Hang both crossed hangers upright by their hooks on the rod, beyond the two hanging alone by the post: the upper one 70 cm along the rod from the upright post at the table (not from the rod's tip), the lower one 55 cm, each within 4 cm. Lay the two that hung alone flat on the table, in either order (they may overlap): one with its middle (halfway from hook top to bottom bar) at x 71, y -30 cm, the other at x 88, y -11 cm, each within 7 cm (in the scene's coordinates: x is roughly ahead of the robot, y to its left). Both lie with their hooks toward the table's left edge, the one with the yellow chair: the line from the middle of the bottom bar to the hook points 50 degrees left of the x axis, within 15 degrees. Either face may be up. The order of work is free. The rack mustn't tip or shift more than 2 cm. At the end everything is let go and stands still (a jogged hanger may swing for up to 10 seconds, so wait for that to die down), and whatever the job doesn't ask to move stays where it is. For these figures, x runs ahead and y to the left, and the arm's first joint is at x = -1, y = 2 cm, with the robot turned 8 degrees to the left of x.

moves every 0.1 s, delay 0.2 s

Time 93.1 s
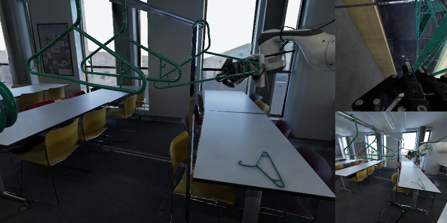C517 R557529451424521438479403492009e651518382

R534539502509510489491
R528532499508508492491
R529533499508509492491
R530536501508509491491
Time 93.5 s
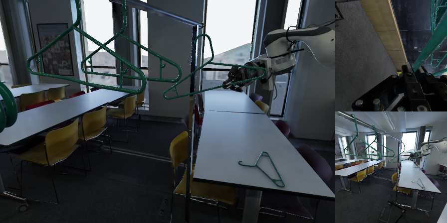C517 R566538455422533447468406488009e654515377

R534541502508510489491
R529533499507508491491
R529534499507508491491
R530536500508509490491
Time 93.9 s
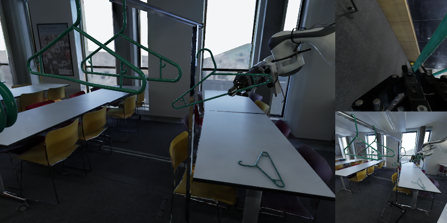C517 R574547459421543456458410487009e657513373

R533541503509509488491
R528534499508507491491
R529534500508507491491
R530537502509508490491
